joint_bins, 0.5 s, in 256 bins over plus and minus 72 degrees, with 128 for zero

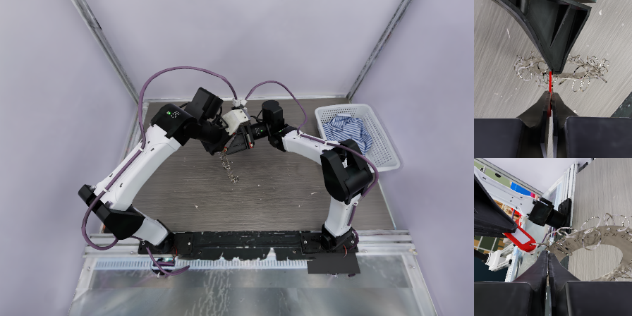R joints 30 110 74 21 -76 41, 280 58 223, -30 95 -5, 56 13 -82, 2. L joints -39 89 102 -70 7 21, 264 79 272, 33 -44 -83, -87 -49 -9, 3. Camera -112 15 856, 49 2 -87, 0 -100 -3

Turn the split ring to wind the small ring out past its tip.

128 128 128 128 128 128 0 128 128 128 128 127 128 0
